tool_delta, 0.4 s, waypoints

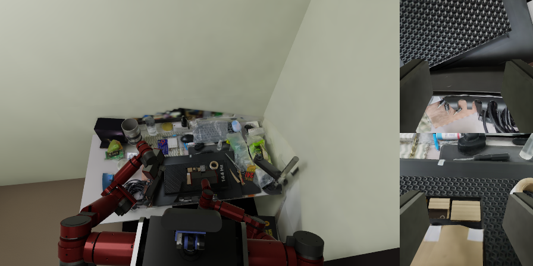R 42 1267 589, -9 63 77, 99 -1 12, 55. L -201 1222 544, 20 98 -7, -30 0 -95, 51. Camera 1380, 2 83 56, 100 -2 0

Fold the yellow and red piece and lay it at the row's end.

R496500474501500501505 L500500500500500500499
